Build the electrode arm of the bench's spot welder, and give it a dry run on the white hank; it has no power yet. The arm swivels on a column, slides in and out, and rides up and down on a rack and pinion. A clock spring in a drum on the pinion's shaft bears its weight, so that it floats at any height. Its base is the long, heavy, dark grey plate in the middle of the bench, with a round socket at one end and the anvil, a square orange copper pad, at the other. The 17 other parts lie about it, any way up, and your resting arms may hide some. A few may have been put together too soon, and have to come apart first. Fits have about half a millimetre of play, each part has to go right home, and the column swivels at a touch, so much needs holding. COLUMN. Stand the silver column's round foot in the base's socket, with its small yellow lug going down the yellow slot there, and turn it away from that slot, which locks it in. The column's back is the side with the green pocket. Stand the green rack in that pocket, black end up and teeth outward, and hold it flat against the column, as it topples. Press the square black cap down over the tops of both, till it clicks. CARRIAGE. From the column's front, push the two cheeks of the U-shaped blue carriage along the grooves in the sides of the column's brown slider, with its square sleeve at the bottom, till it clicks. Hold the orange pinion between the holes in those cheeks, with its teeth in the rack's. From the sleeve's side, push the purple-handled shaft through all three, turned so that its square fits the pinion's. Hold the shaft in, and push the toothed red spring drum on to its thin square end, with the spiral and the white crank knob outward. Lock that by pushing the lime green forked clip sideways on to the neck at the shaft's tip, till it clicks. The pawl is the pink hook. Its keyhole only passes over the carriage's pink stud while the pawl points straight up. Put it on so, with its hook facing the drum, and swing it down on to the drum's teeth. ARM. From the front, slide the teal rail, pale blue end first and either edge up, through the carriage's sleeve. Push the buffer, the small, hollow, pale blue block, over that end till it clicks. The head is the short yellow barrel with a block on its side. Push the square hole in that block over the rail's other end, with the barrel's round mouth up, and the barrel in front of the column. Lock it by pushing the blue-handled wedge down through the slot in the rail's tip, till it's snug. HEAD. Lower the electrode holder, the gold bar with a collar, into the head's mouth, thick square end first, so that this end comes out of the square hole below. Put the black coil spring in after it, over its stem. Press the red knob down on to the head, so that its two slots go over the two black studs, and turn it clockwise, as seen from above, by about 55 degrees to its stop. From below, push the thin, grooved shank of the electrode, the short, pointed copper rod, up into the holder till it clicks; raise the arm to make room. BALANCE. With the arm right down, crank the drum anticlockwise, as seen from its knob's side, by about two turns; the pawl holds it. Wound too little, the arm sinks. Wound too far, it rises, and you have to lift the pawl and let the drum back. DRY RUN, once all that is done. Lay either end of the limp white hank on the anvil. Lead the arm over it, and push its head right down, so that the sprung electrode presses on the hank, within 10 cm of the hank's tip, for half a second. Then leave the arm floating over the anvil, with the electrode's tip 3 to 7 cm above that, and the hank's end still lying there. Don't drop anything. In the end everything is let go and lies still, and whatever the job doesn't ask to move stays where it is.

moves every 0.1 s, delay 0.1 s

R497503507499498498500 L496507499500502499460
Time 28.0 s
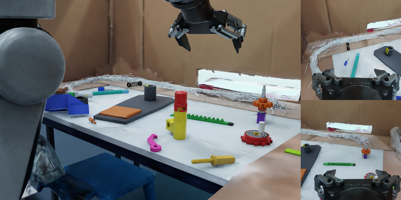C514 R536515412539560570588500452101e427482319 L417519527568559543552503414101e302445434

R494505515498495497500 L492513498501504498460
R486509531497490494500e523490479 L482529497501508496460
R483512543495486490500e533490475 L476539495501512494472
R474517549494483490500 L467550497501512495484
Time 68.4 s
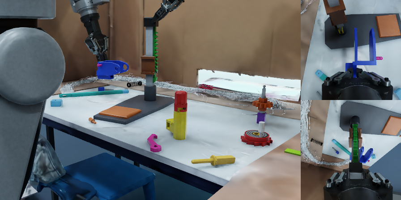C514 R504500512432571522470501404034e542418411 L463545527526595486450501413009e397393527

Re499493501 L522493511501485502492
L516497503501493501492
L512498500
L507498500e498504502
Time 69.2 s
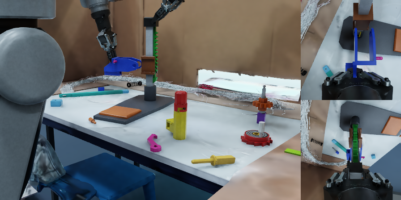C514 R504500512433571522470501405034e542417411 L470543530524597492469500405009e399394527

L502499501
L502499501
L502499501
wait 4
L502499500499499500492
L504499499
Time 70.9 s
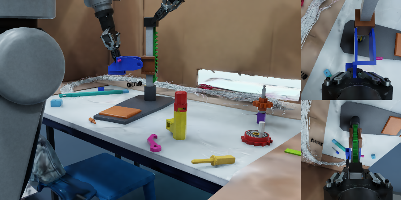C514 R504500512433571522470501405034e542417411 L474542529525596491469499405009e401395527

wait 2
L502501499500500501492
L505500498
L511499496
L514500495
L514500495
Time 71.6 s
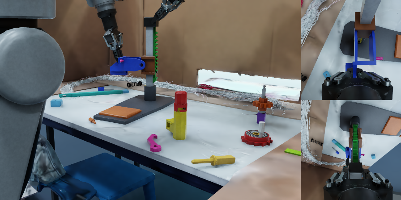C514 R504500512433571522470501405034e542417411 L477542528524597492470499405009e404395527

L512500496
L509500497
L506500497
L504499498
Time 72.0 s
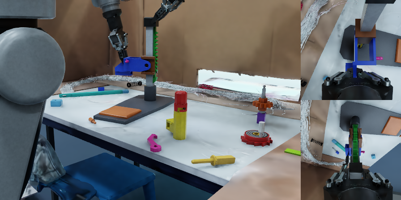C514 R504500512433571522470501405034e542417411 L480542527524597492470499405009e406396526

L504499498
L503499498
L502499498
L502500499
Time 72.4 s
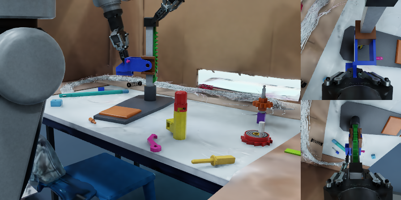C514 R504500512433571522470501405034e542417411 L481542527524597492470499405009e407396526

L502500499
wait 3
L507499497
L513499495
L518500494
L519500493
L518500494
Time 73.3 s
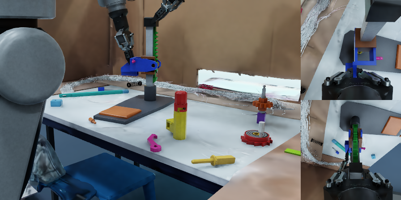C514 R504500512433571522470501405034e542417411 L488542525524597492470499405009e412397525

L516500494
L511500496
L508500497e512497494
L505500498e511496494
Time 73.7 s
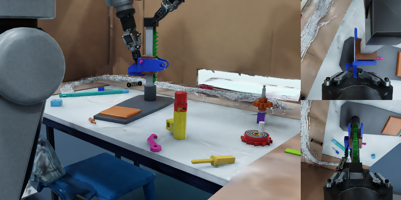C514 R504500512433571522470501405034e542417411 L493542524524597492470499405009e415398524

L505499498
L504500498
L504500498
L502499498
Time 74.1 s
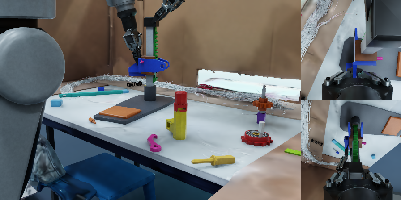C514 R505500512433571522470501405034e542417411 L493542524523597492470499405009e418397523

L500499499
hold
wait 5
R499501499500500500514
R499501499500500500513
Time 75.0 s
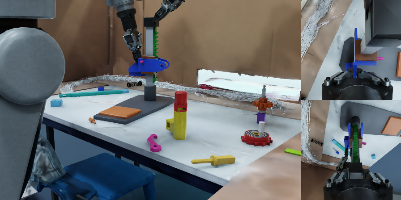C514 R505500512433571522470501405034e542417411 L493542524524597492470499405009e417397523

R499500500500500500510
R499495503
R499495503
R500497502
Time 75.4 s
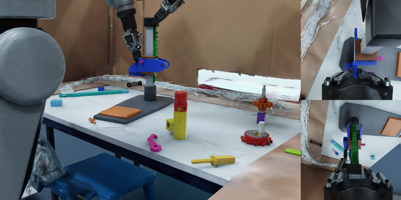C514 R504501511433571521470500405045e542417411 L493542523524597492470499405009e417397523

R500498501
R503495500
R506493499
R514489495
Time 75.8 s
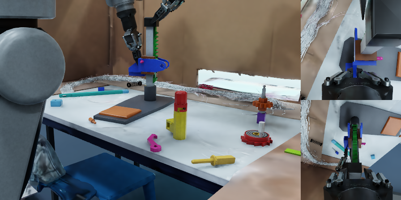C514 R505500511433571521470501404045e542416410 L493542523524597492470499405009e417397523

R520486492
R530493485499502496483
R536503479497503492483
R542518469494503489488
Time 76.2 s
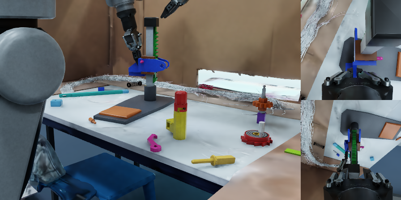C514 R514497507436573522469501405036e543414407 L493542523524597492470499405009e417397523

R545526464493503487500
R548529462493504486500 L499500498500495500492e502498498
R547528462494504487500 L498500497500491500492e500497499
R546529462494504487500 L495500494500484501492
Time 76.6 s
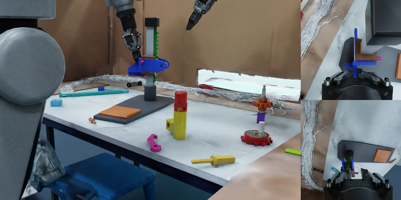C514 R534506493452586518464499407028e545410399 L493542523525597493474499403009e417396523

R547530461493504486500 L494500492500477501492
R546529461493504486500 L494500489500474500492
R546528461493504487500 L494500488500473500492
R547528461493504487500 L496500488500474500492
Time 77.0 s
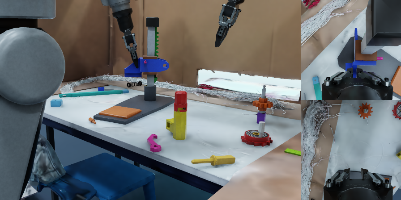C514 R553518478472595512459499409028e546408393 L490542519525597501509499400009e415397524

R547529461493505487500 L497500488500476500492
R545528462493504487500 L498500492500483500492
R542527464494504488500 L499500494500489501492e497510505
R530520473495503491500 L500501497500495501492e495510505
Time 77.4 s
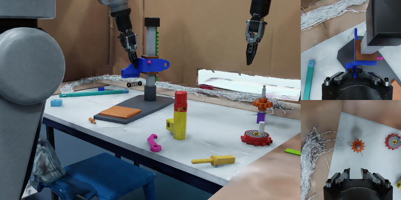C514 R573529463491600504454500411028e547409390 L489542515523597509539499408009e415398525

R521515479496502494500
R510507491499501497500
R503503495
R501501498
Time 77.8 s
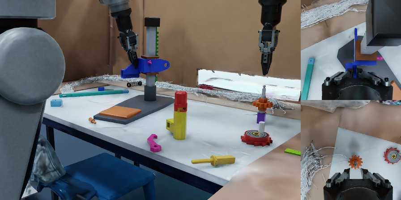C514 R580533457499600501451500413028e547410389 L489542515523597510542499409009e414400526

hold
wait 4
R500510499
R499518499499500500500
R498523498
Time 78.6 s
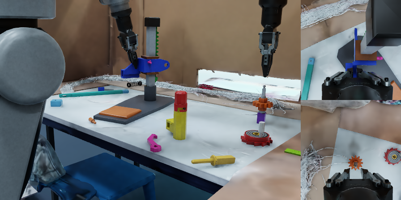C514 R580536457499600501451500413028e547411390 L489542515523597510542499409009e414401526

R500524500
R500522499e498507515 Le494506504
R499519500e498504515 Le493507505
R501512499
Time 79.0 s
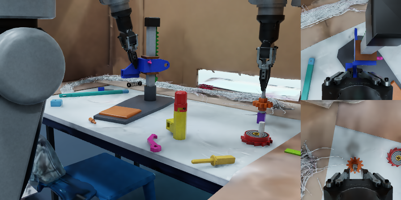C514 R580545457499600500451500413028e547415394 L489542515523597510542499409009e413401527

R500508499
R500503500500500501471
R499501501500500501471
R500500501500500500483
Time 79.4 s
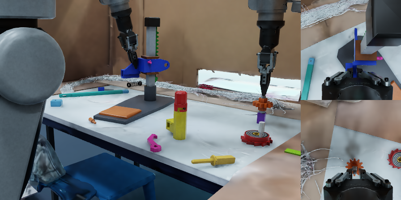C514 R580547456499600500451499413008e547416396 L489542515523597510542499409009e412402527

R499500501500500500492
R499500501500500500492
R499500501500500500492
L500500500500500500514
L500500500500500500512
L499501500500500500510
